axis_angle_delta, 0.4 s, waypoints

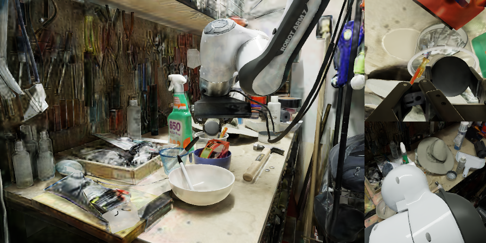R 589 -255 93, 25 -53 -81, 91 42 0, 49. Camera 306 488 266, 46 -87 -19, -89 -46 -2

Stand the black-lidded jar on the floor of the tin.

position: -2.3 -1.7 9.2; rotation: 0.82 0.11 -0.56 15.5; gripper: 0.9
